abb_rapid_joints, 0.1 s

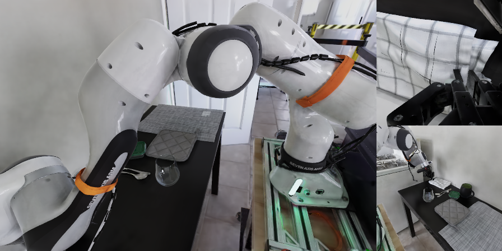R joints 29 57 8 -74 -43 123 45, 661 341 27, 27 -39 -88, -18 88 -44, 10. Camera 188 503 553, 28 -79 -54, -95 -30 -5
MoveAbsJ [29.1,56.9,8.0,-73.6,-43.2,122.8,45.2], vmax, fine, tool0;
g_MoveTo 9.6;

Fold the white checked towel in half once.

MoveAbsJ [22.7,51.1,11.9,-81.7,-39.1,130.0,41.9], vmax, fine, tool0;
g_MoveTo 0.0;
